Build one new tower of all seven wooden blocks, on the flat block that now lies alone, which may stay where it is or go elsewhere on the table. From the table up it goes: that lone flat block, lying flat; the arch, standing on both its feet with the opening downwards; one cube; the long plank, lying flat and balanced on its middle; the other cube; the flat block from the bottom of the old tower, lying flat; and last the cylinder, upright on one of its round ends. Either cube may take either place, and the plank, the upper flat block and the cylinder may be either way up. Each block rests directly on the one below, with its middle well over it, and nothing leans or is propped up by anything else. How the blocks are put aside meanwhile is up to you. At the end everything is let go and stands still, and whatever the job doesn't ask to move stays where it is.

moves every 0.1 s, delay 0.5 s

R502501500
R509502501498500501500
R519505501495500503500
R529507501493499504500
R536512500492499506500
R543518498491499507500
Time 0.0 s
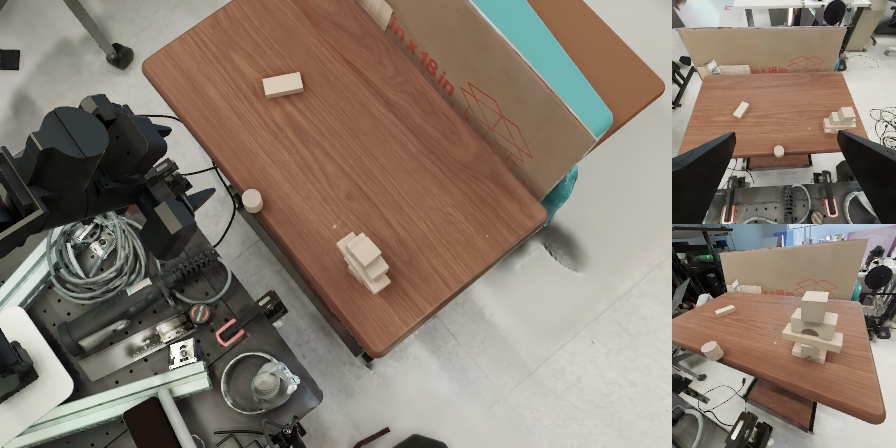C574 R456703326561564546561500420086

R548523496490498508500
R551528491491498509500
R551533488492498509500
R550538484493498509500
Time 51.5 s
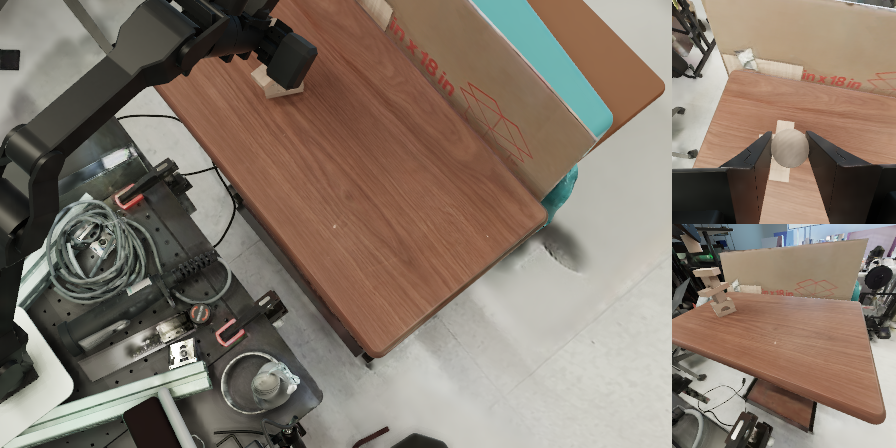C574 R477730385539578550578500438024

hold
R500504501
R500509502
R500513501
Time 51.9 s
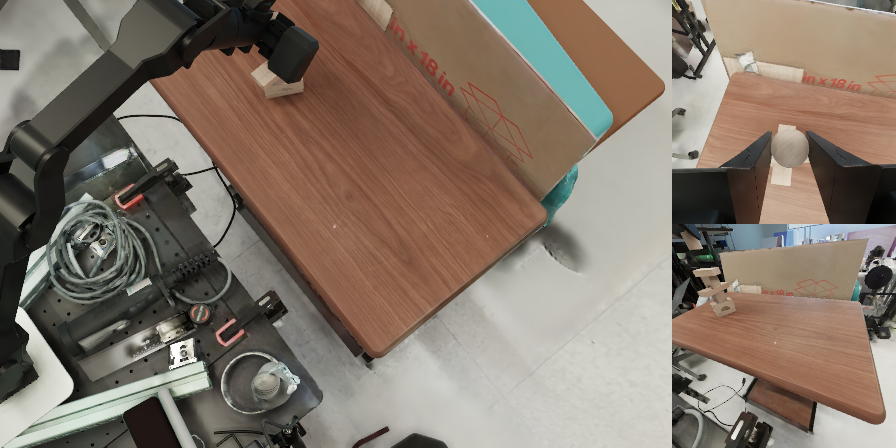C574 R477729386539578549578500437024

R500512501
R500512500
R500510500
R500511500
R500511500
R500507500
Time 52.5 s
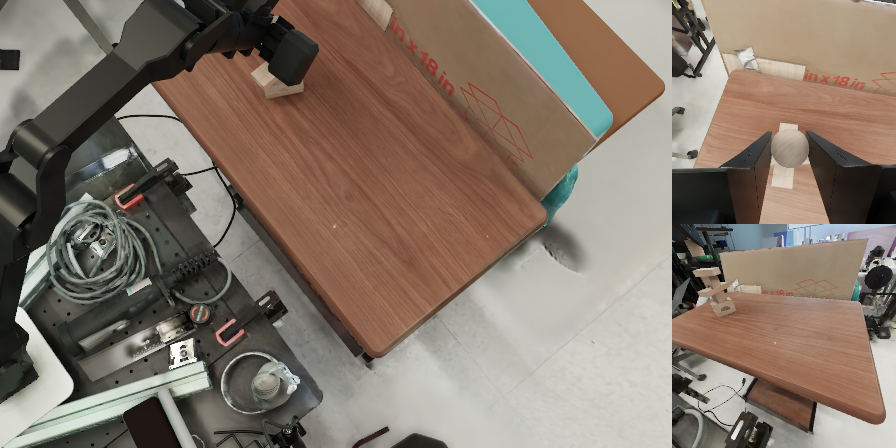C574 R477734386539578549578500438024

R500504500
R500503500
R500503500
R500502500
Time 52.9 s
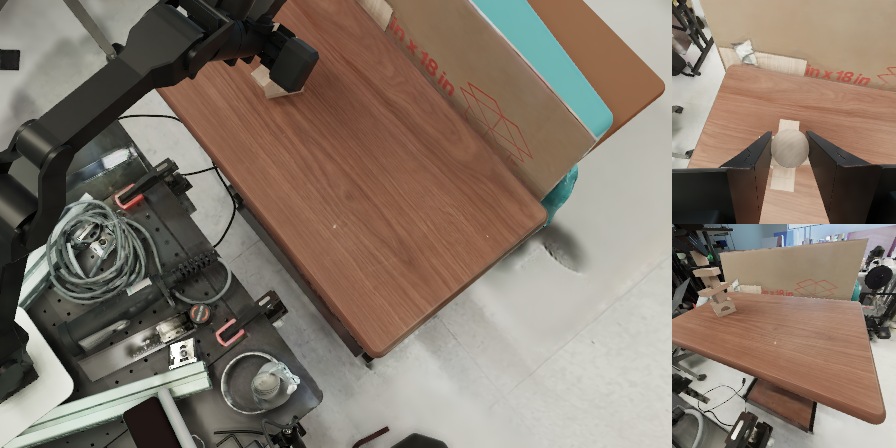C574 R477738386539578549578500438024

R500502500500500500526
R500501500500500500526
R499500499500500500516
hold
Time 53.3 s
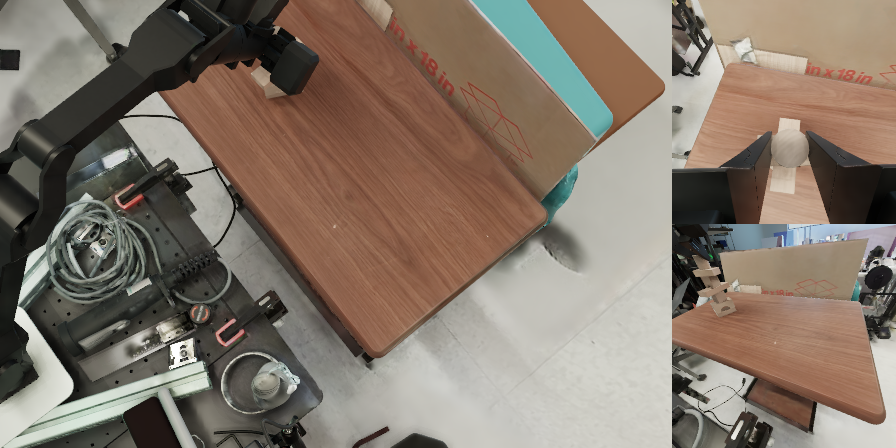C574 R477740386539578550578500438024

R495484495500500500536
R491468490500500500538
R493475493500500500524
R498491498
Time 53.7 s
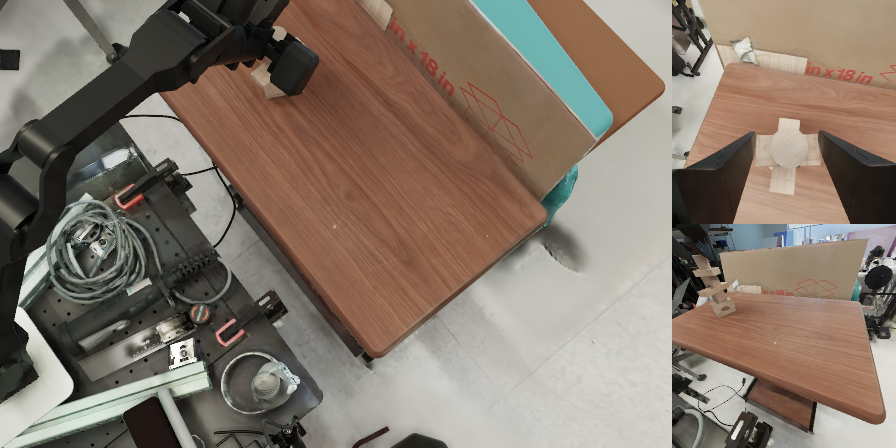C574 R477740386539578549578500438052

R501502500
hold
hold
hold
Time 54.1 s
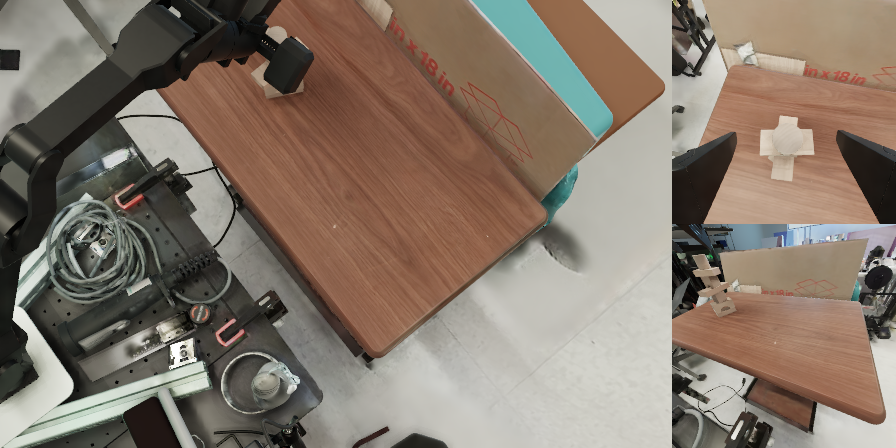C574 R475733384539578550578500438086

hold
R497498496
R489494488
R480491477
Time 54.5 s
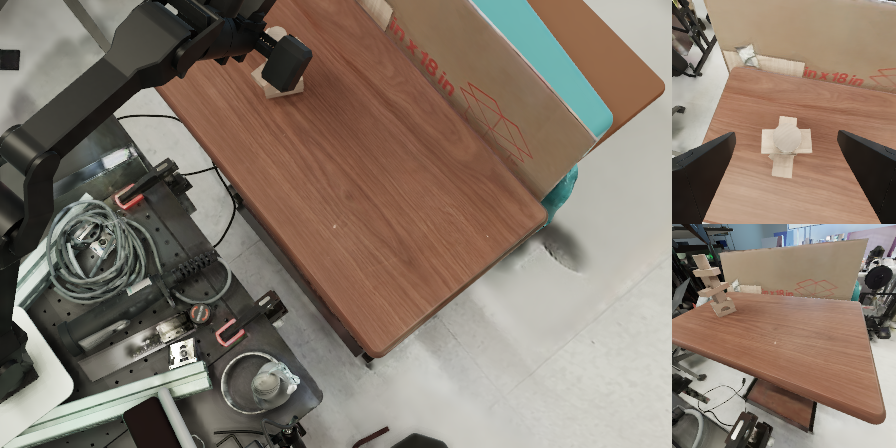C574 R475732384539578549578500438086

R474489470
R473492467
R476495470
R483498480
R493500491
R498500498
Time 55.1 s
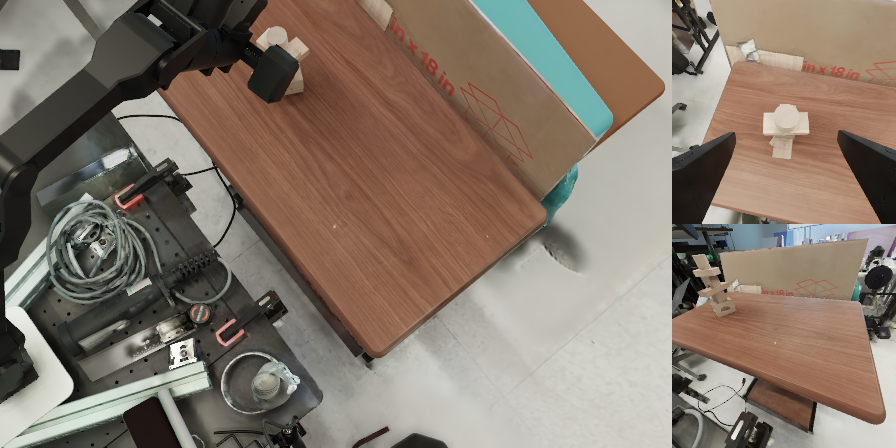C574 R469728376539578549578500438086

hold
hold
hold
hold
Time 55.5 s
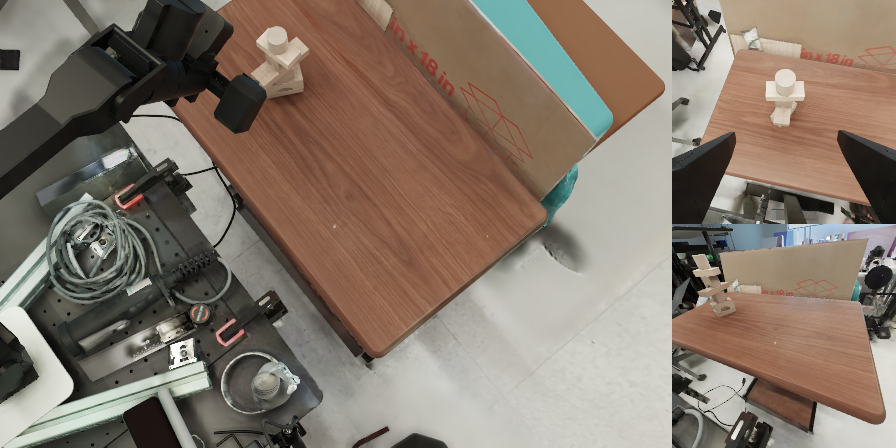C574 R462727367539578549578500438086

hold
hold
hold
hold
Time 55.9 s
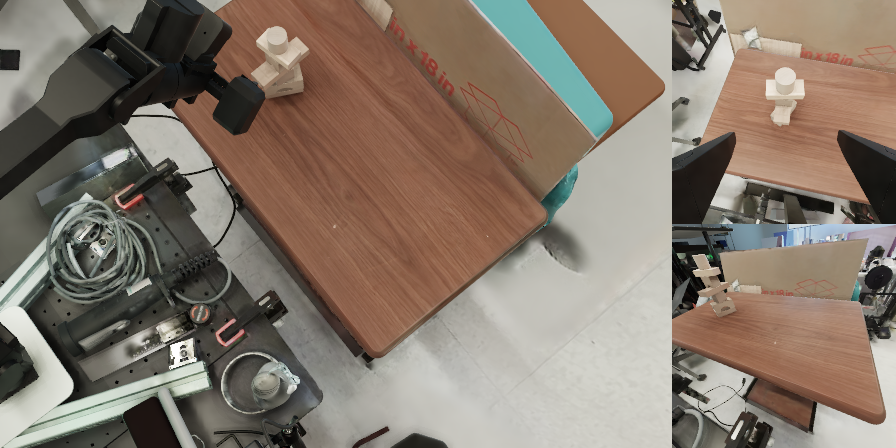C574 R462727367539578549578500438086

hold
hold
hold
hold
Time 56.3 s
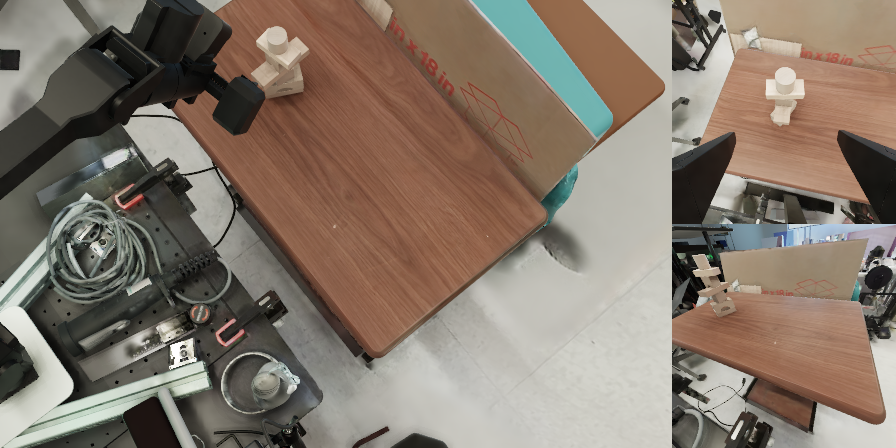C574 R462727367539578549578500438086

hold
hold
hold
hold
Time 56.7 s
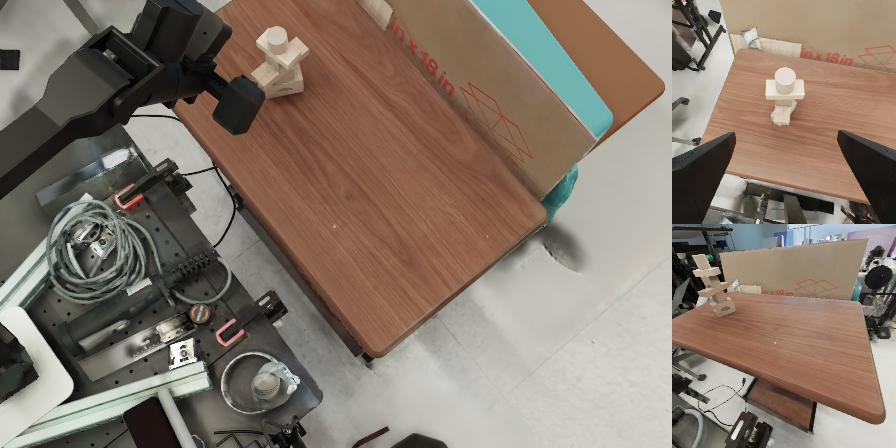C574 R462727367539578549578500438086

done
